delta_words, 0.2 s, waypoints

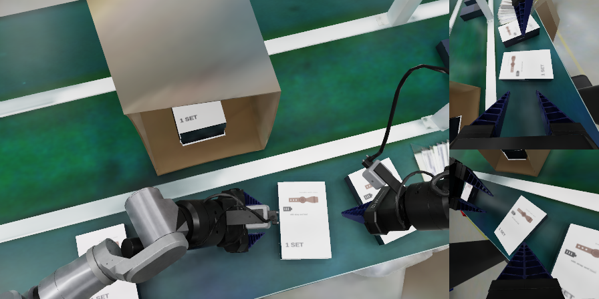R 260 893 137, -64 76 9, 61 43 66, 0. L 76 895 125, 71 69 15, 7 13 -99, 59. Camera 984, 0 95 30, 100 0 0

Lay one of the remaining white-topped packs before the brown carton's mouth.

R right 5 up 2 near 1 cw 1 L right 10 up 4 near 2 cw 2 open 1
